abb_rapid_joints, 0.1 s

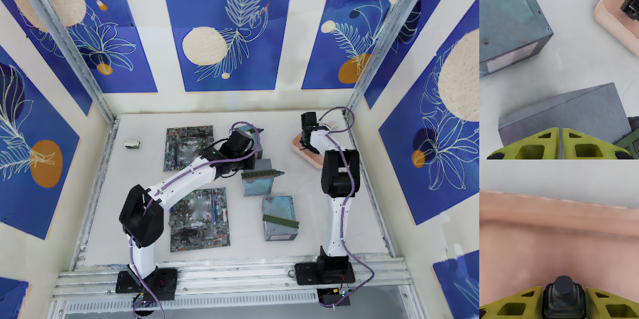R joints 1 133 101 -34 23 37, 532 -370 29, 36 -38 -85, -67 -74 4, 24. L joints -44 110 94 -32 0 -34, 374 -63 185, 48 -46 -75, -27 -89 38, 0. Camera -131 5 1002, 53 -3 -85, -4 -100 1
T_ROB_R: MoveAbsJ [0.6,132.5,100.6,-34.2,22.8,37.4], vmax, fine, tool0;
T_ROB_R: g_MoveTo 23.9;
T_ROB_L: MoveAbsJ [-44.3,109.5,93.6,-31.7,0.2,-34.2], vmax, fine, tool0;
T_ROB_L: g_MoveTo 0.0;

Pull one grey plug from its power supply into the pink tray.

T_ROB_R: MoveAbsJ [0.7,133.0,99.3,-28.9,23.9,37.2], vmax, fine, tool0;
T_ROB_R: g_MoveTo 0.0;
T_ROB_L: MoveAbsJ [-44.3,109.4,93.5,-31.9,0.2,-34.2], vmax, fine, tool0;
